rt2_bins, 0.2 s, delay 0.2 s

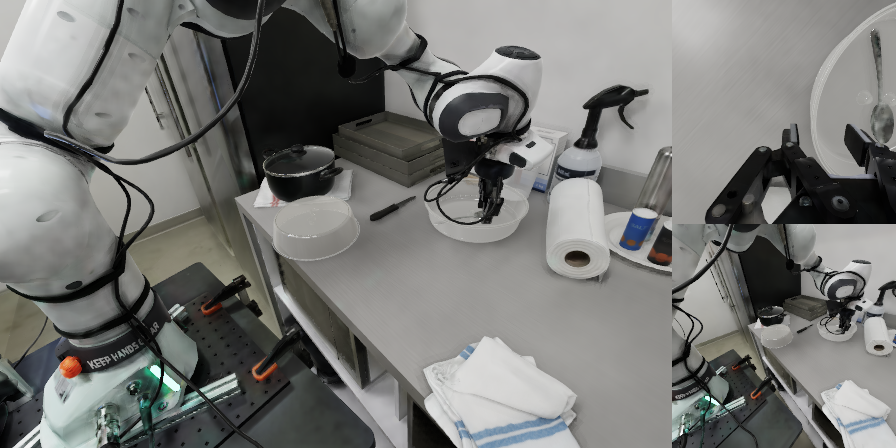R 686 -213 109, 14 11 -98, 81 56 18, 45. Camera 35 -474 540, 53 65 -55, 72 -69 -12

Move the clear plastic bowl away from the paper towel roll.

0 130 129 113 128 128 128 118
